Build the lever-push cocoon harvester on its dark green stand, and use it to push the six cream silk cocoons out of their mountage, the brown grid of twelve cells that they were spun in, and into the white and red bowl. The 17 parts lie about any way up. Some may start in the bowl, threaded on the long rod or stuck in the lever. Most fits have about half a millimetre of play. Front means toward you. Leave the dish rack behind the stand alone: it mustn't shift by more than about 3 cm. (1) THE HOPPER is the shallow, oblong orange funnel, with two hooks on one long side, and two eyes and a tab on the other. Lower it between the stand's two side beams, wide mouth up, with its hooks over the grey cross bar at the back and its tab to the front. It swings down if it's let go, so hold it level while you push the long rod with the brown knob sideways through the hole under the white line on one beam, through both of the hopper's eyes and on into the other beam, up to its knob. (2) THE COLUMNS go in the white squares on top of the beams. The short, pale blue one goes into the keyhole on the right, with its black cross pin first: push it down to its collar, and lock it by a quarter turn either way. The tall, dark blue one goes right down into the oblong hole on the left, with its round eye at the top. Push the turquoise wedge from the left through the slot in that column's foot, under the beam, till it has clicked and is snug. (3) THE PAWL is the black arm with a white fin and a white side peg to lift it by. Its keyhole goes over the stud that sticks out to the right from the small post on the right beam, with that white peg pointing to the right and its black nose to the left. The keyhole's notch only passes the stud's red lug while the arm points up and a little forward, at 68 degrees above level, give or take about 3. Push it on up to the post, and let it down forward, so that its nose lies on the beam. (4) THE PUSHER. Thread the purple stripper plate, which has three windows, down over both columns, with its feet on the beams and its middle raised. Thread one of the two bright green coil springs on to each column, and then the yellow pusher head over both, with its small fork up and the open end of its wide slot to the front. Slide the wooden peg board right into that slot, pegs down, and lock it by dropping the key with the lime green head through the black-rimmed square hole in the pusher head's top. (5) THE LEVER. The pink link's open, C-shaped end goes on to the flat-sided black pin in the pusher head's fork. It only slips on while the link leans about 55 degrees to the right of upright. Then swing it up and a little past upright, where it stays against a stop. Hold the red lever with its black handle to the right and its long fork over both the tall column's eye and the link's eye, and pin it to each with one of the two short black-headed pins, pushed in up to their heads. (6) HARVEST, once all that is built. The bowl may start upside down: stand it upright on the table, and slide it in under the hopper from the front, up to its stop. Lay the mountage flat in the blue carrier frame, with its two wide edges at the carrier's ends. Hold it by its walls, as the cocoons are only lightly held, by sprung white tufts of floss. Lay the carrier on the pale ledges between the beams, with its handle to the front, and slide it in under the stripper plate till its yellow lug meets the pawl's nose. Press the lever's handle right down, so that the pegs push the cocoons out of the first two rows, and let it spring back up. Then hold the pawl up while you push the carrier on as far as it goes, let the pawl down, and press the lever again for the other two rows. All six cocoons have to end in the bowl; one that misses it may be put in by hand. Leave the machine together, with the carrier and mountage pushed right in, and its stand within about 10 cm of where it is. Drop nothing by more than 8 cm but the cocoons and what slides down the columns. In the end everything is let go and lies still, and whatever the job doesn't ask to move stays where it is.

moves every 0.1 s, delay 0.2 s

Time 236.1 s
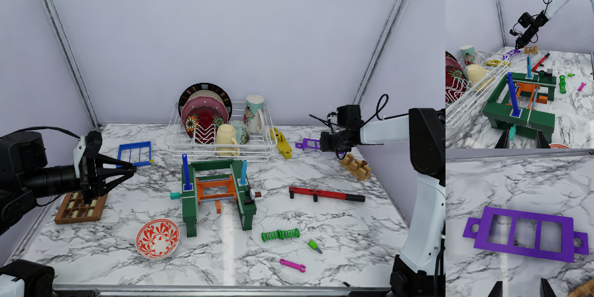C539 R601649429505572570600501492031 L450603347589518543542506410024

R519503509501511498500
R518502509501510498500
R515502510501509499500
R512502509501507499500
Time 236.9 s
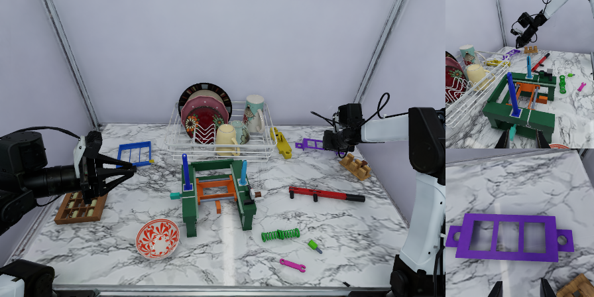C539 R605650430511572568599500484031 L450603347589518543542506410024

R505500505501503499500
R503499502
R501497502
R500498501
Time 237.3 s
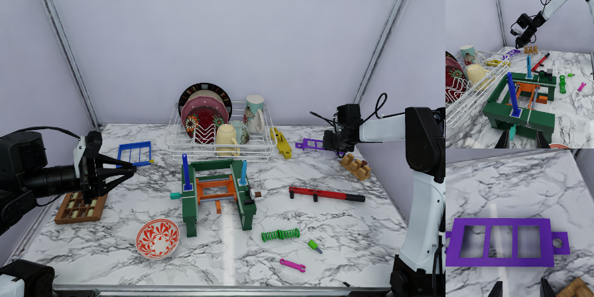C539 R607651432515572568598499480031 L450603347589518543542506410024

R500498502
R499498501
R499498501
R499498501
R499498501
R499498501
R499498501
hold
R499507510
R499514518
R499516518
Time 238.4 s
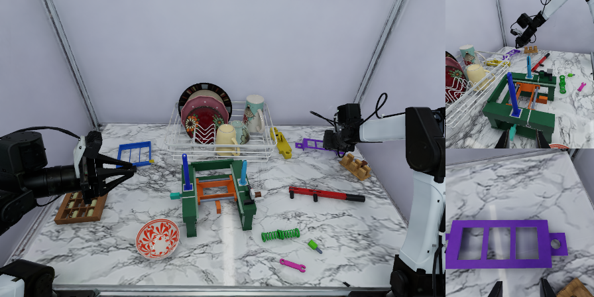C539 R607651432515572568598499479031 L450603347589518543542506410024

R500521515
R501519511
R502514513
R502512512
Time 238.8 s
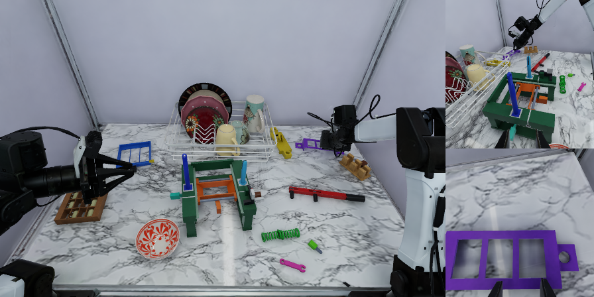C539 R607655437515571568598499479031 L450603347589518543542506410024

R501512509
R500511507
R500510505
R500510505
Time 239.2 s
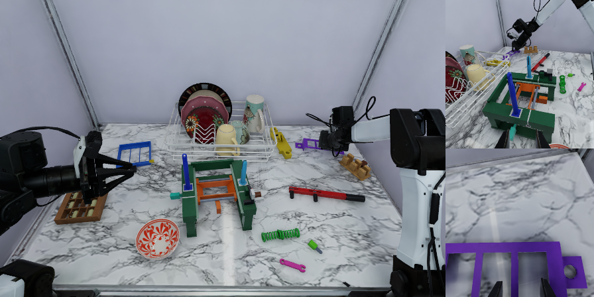C539 R608658441516571569598499479031 L450603347589518543542506410024

R500510506
R500510506
R499509503
R498507501
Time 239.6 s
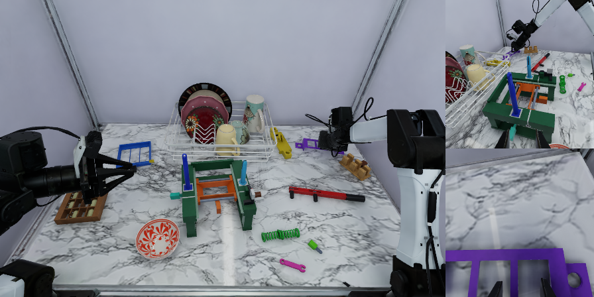C539 R608659443516571569598499478031 L450603347589518543542506410024

R498505500
R498505500
R498505499
R498505499
R498505499
R498504499
R499503499
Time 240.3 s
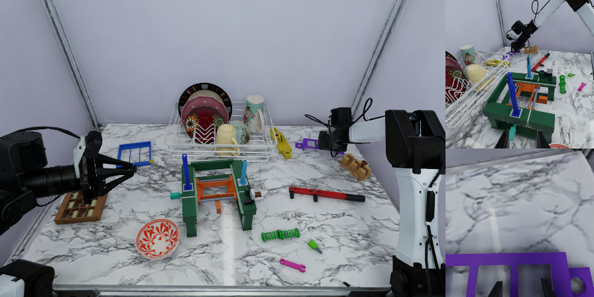C539 R608660444516571569598499479031 L450603347589518543542506410024

hold
hold
hold
R500500500500500499468
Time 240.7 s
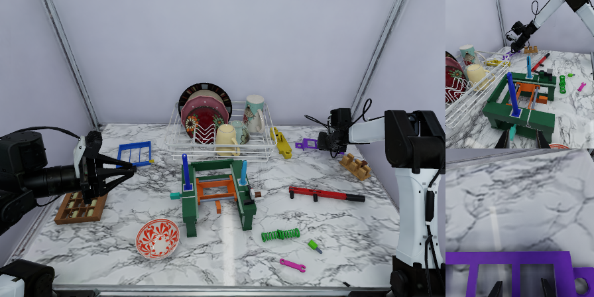C539 R608661444515571568598499480031 L450603347589518543542506410024

R500501500500500499468
R500500500500500499483
R500500500500500500494
R500500500500500500494
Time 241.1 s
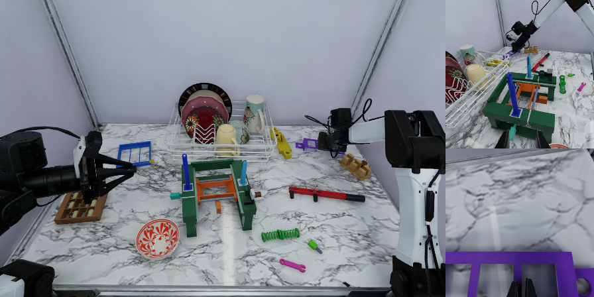C539 R608661444515571569598499480006 L450603347589518543542506410024

R500500499500500500494
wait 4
R500493499
R500485499
R498471498
R495455497
R491435489
R489416483
R489425486503500500494
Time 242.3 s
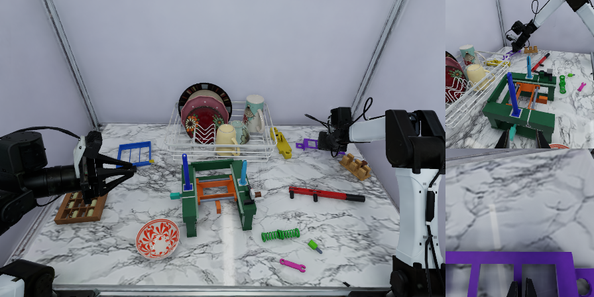C539 R608659442515574566598498480006 L450603347589518543542506410024

R483426482503499500494
R478434476
R471438465498499500494
R467430461498499501494
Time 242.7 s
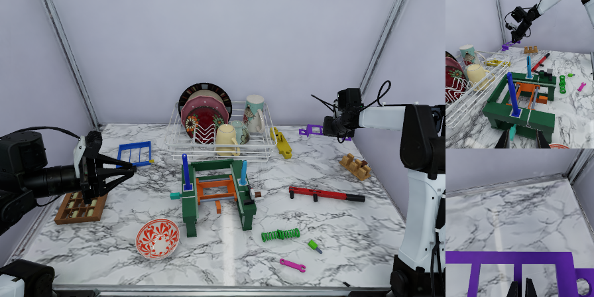C539 R606640440514571569598499482006 L450603347589518543542506410024

R463426459
R462428458499500501494
R461437455498500501494
R459444452497499501494
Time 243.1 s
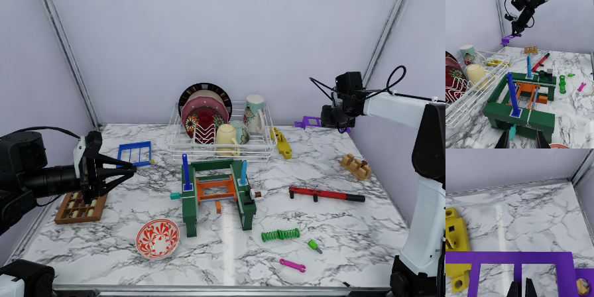C539 R596623431510572569599499486006 L450603347589518543542506410024

R458450450496499501494
R458451449497500500494
R462456453497500500494
R468461456
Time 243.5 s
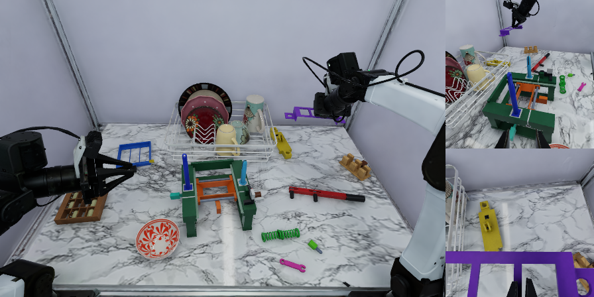C539 R581608421506573568600500491006 L450603347589518543542506410024

R474466460498501500494
R487476469498503499494
R485476469499502499494
R482474468500502499494
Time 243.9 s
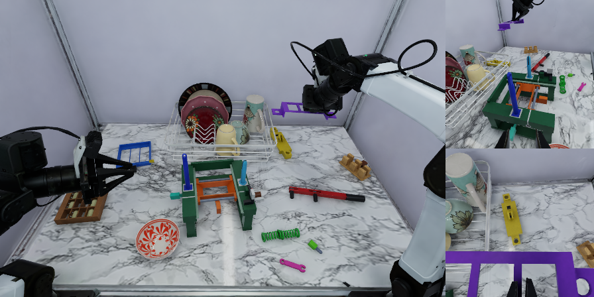C539 R568599411502574567600501496006 L450603347589518543542506410024

R474470465501501500494
R481474471
R482477471501501500494
R483480471500502499494
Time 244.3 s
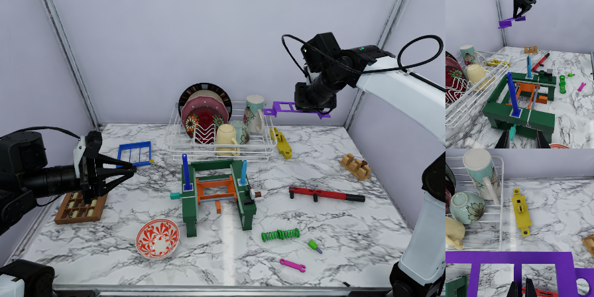C539 R559594405500575567600501499006 L450603347589518543542506410024

R476477467500501498494
R480481473
R480491475499501498494
R481500476498501496494
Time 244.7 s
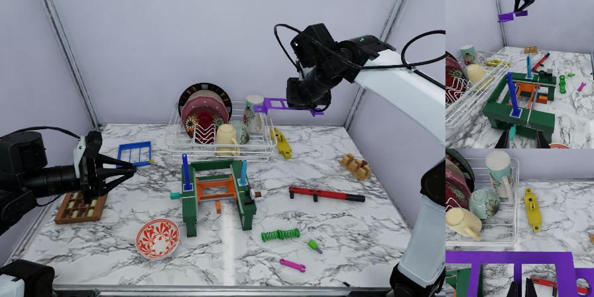C539 R550587398497573568600502502006 L450603347589518543542506410024

R474499473498500496494
R478496477499500497494
R479495477500501498494
R481497478500502497494
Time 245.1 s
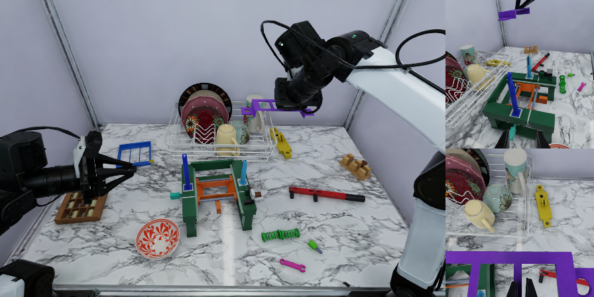C539 R538585390493574567600502507006 L450603347589518543542506410024

R473498474501501497494
R479499478500501497494
R480502479500501497494
R481503481501502497494
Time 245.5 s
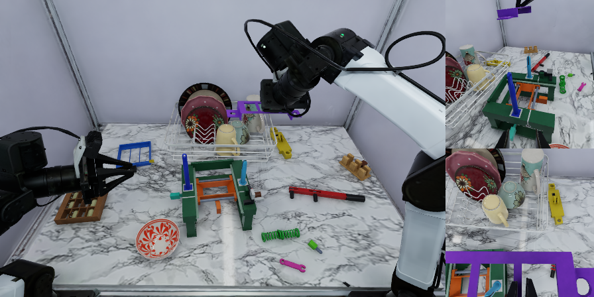C539 R530584385491573568599503510006 L450603347589518543542506410024

R473503478502501497494
R478503480502501497494
R478506481502501497494
R480508484502502497494
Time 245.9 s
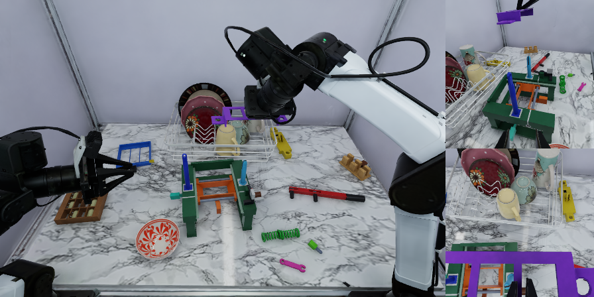C539 R520585380489573568599503513006 L450603347589518543542506410024

R480506485503502497494
R476510484503501497494
R478513486502502497494
R483512490502503498494
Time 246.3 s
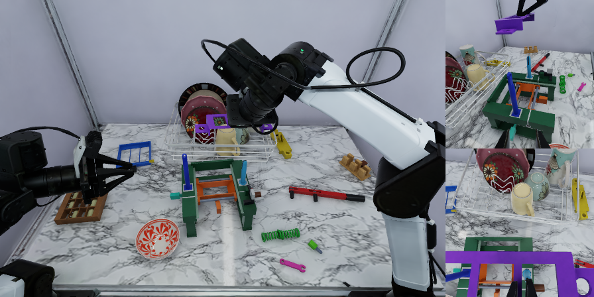C539 R510589374487572568599502517006 L450603347589518543542506410024

R485511493503503498494
R489511494503503498494
R491509495503503499494
R494507497503503499494
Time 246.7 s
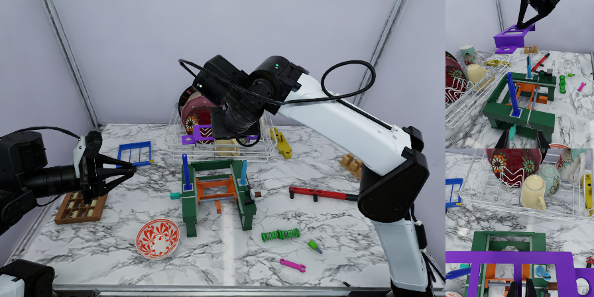C539 R504594372487573567598501518006 L450603347589518543542506410024

R498510498503503498494
R500512499503503497494
R501513498502502497494
R502503497503502499494
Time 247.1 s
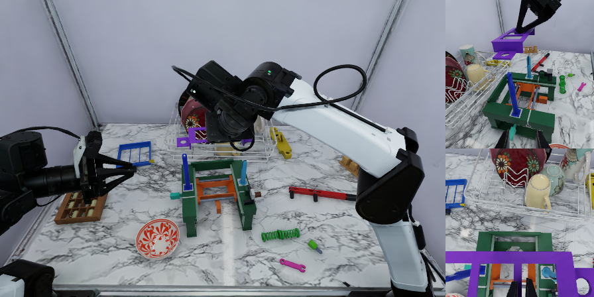C539 R501596372487572568598501518006 L450603347589518543542506410024

R503498497504502501494
R505496496504502501494
R506495496504502501494
R507488495504502502494
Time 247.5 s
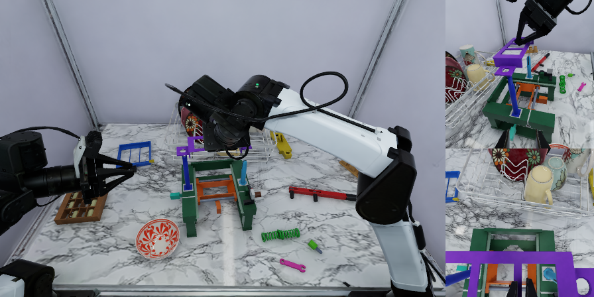C539 R500603372489574567598499517006 L450603347589518543542506410024

R507486495504502501494
R507486495504502501494
R507486495504502501494
R507486495504502501494
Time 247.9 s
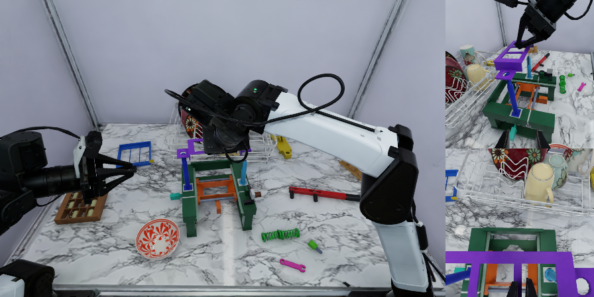C539 R500604372489573567599499517006 L450603347589518543542506410024

R507486495504502501494
R506486495503502501494
R506488497503502501494
R505494499
R504499500
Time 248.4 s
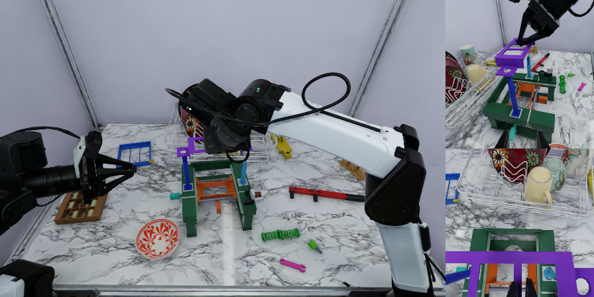C539 R500602371489571569599500516006 L450603347589518543542506410024

R502503500
R501505500
R501505499
R500505500
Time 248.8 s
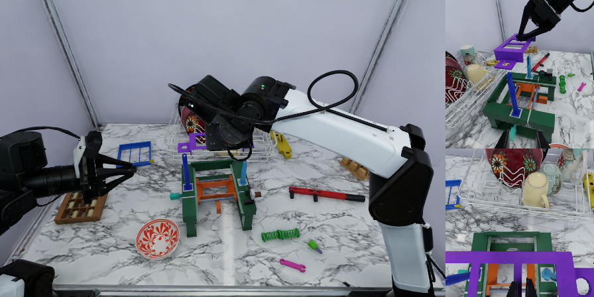C539 R501600371489570571599501515006 L450603347589518543542506410024

R500504500
R500503500
R499502500
R499502500
R499502500
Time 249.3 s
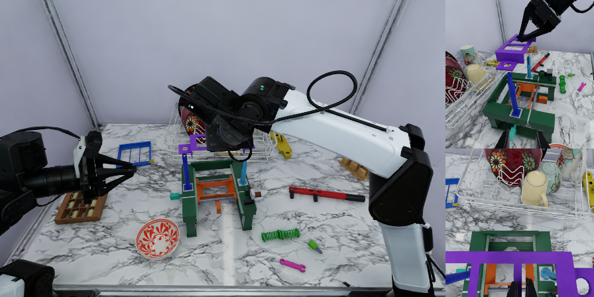C539 R502600371490570570599500515007 L450603347589518543542506410024

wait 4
R499502500
hold
R499501500
R500501499
R498502498501500499494
R496504496502500499494
R496505496503500498494
R497505497503500498494
R498502500
R499499503
R499498503503501501494
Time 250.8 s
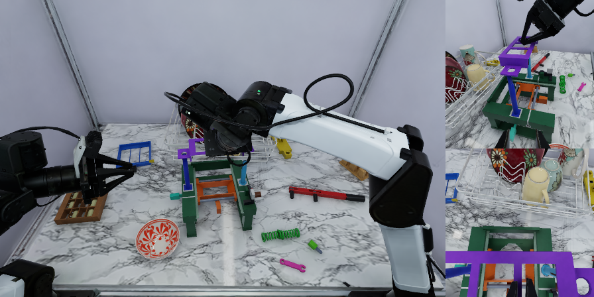C539 R501602369490571570599497516007 L450603347589518543542506410024

R499498503
R499498502
R500497502
R500497501
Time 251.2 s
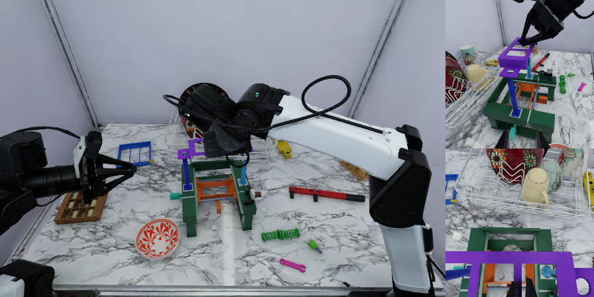C539 R501602370491570571599497516007 L450603347589518543542506410024

R500498500
R501497499
R501497499
R501497499
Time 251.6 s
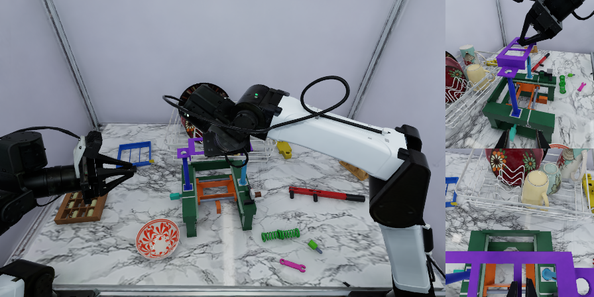C539 R500602370491569572599497515007 L450603347589518543542506410024

R501497499
R501498499
R501498499
R501498499
R501498499
R501498499
R501498499
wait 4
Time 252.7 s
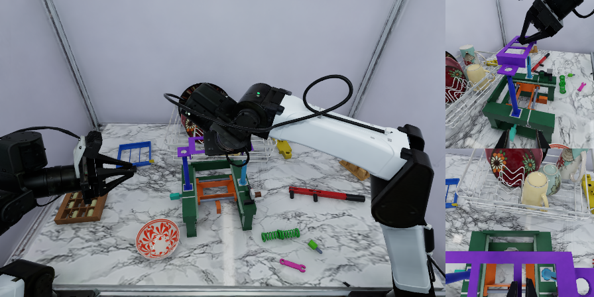C539 R501601370490568572599498515007 L450603347589518543542506410024

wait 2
R499502500
R499505500
R499508500
R499509500
R498507500
R497504501
R498502501
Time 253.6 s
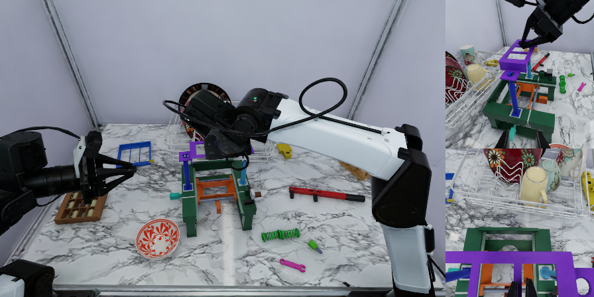C539 R501605370492569572599496515007 L450603347589518543542506410024

R497503501
R497504501
R497504501
R497505501
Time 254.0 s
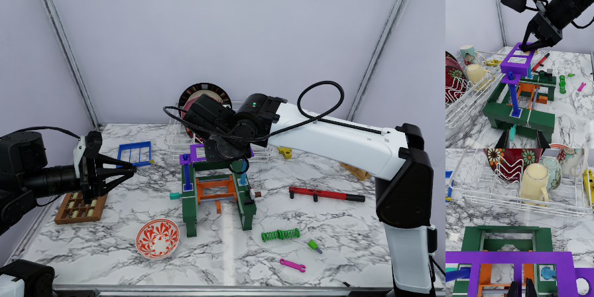C539 R501607370492569572599496515007 L450603347589518543542506410024

R498505501
R498504501
R498504501
R498505501
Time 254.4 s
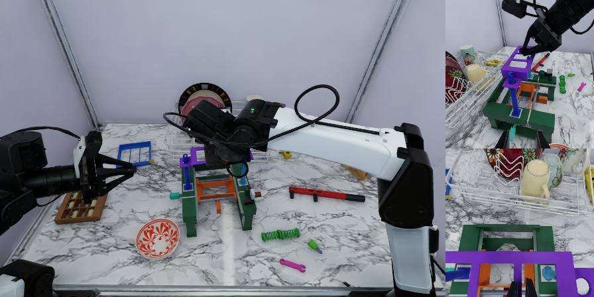C539 R501610370492569572599496515007 L450603347589518543542506410024

R498505501
R498506501
R498507501
R499508501
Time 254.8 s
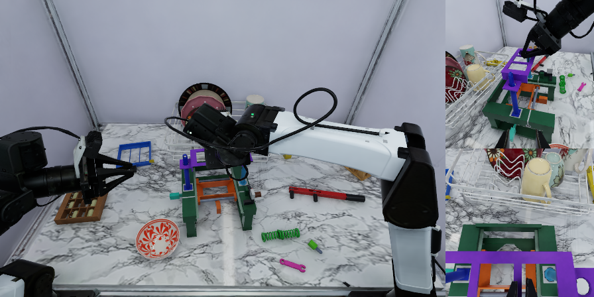C539 R501611370491569572599497515007 L450603347589518543542506410024

R499508501
R499508501
R499507501
R499507501
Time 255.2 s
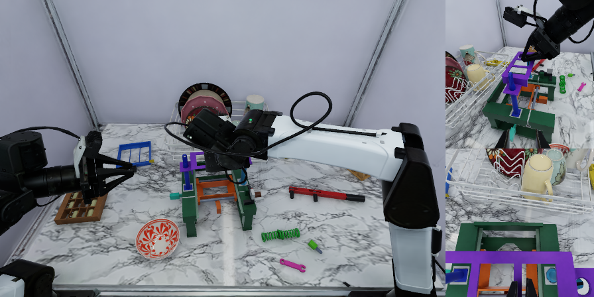C539 R501614370491569572599497515007 L450603347589518543542506410024

R500507501
R500506500
R500506500
R500507501
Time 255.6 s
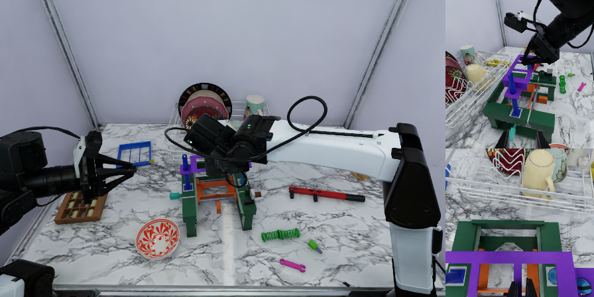C539 R501617370491569572599497515007 L450603347589518543542506410024

R500507501
R500508500
R500508500
R500508500
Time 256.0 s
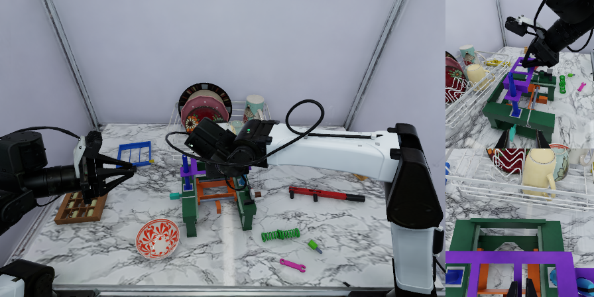C539 R501619370491569572599497515007 L450603347589518543542506410024

R500508500
R500509500
R500508500
R500508500
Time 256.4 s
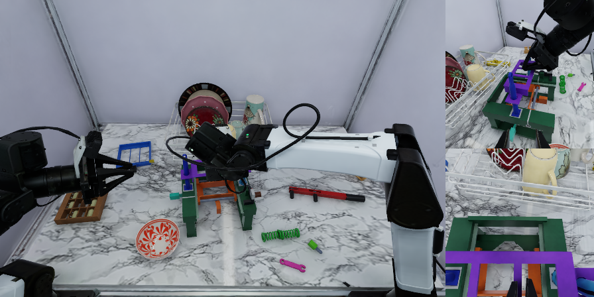C539 R501622370491568572599498515007 L450603347589518543542506410024

R500508500
R500508500
R500509500
R500509500
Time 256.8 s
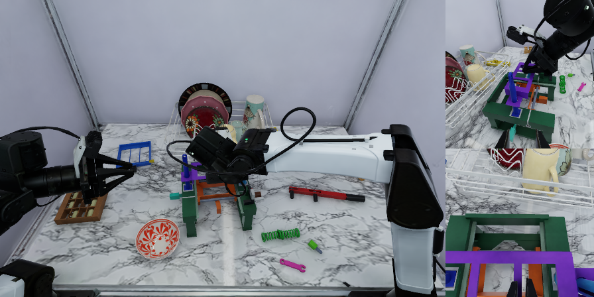C539 R501624370490568572599498515007 L450603347589518543542506410024

R500509500
R500510500
R500510500
R500510500
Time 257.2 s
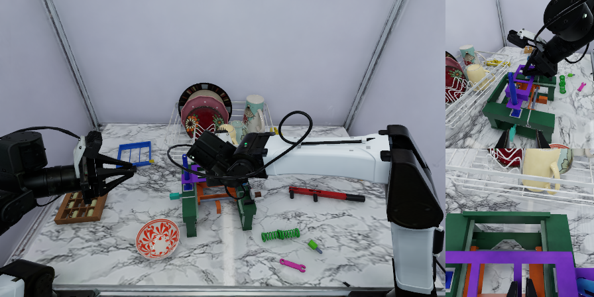C539 R501627370490568572599498515006 L450603347589518543542506410024

R500511500
R500511500
R500512500
R500512500
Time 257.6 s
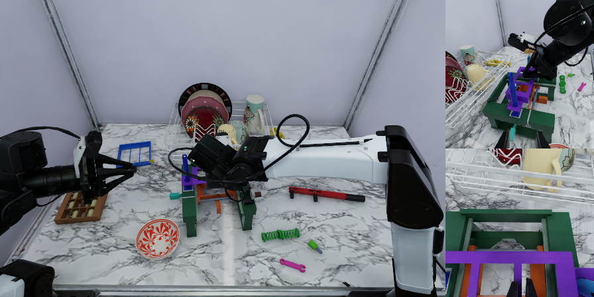C539 R501629370490568573599498515006 L450603347589518543542506410024

R500513500
R500514500
R500515500
R500516500
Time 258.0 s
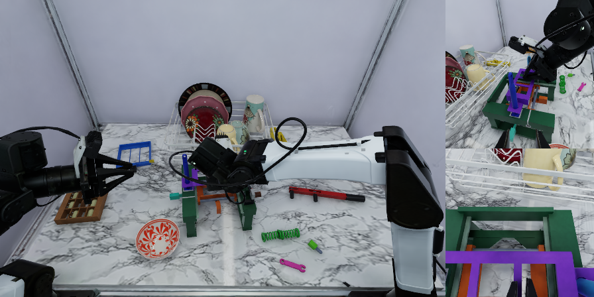C539 R501631370490568573599499515007 L450603347589518543542506410024

R500516500
R500513500
R500512500
R500511500
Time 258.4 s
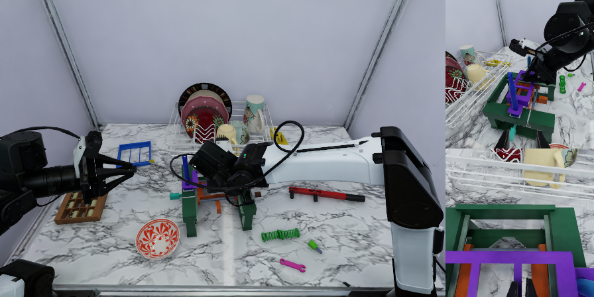C539 R501633370489567573599499515007 L450603347589518543542506410024

R500511500
R500510500
R500510499
R500510500
R500510500
R500510500
R500509500
R500506499
R501503499
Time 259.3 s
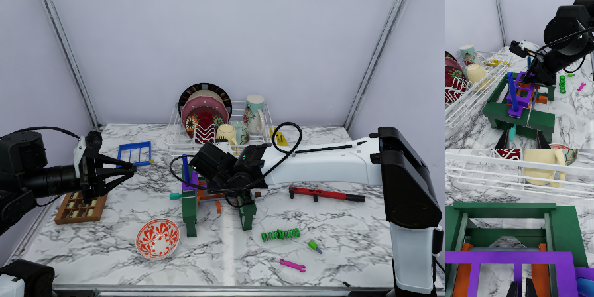C539 R501634370490568573599498515007 L450603347589518543542506410024

hold
hold
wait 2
R502500500499500500540
R502500502499501500540
